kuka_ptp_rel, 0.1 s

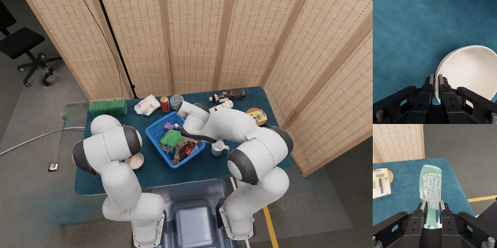R joints 29 -1 -2 -135 -38 95 98, 384 -221 238, -15 -76 -63, -99 17 3, 18. L joints -4 11 23 -146 -15 142 33, 369 374 53, -20 -15 -97, -70 -68 24, 6. Camera -166 21 1248, 53 -2 -85, -8 -100 -2

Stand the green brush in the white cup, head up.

R: PTP_REL {A1 0.25, A2 0.15, A3 0.31, A4 -0.09, A5 -0.01, A6 -0.72, A7 0.85}
R: GRIP(0.3)
L: GRIP(0.0)
